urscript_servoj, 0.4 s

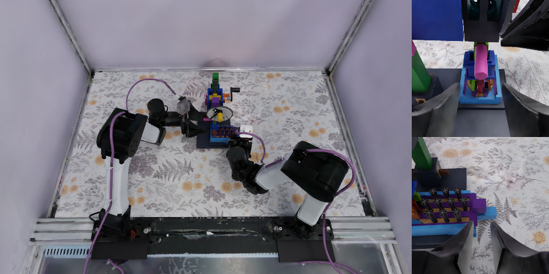R joints 53 100 28 53 56 14, 321 -107 86, 98 -8 -17, -8 -100 2, 23. L joints -17 126 57 72 73 -4, 374 21 103, -1 -100 0, -100 1 1, 52. Camera -192 20 958, 51 0 -86, -1 -100 0
servoj([0.9258, 1.7373, 0.4820, 0.9336, 0.9855, 0.2511]) # right
rq_move(188) # right
servoj([-0.2986, 2.1959, 0.9958, 1.2487, 1.2748, -0.0660]) # left
rq_move(104) # left

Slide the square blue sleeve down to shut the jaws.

rq_move(187) # right
servoj([-0.3027, 2.1936, 1.0047, 1.2288, 1.2698, -0.0713]) # left
rq_move(103) # left
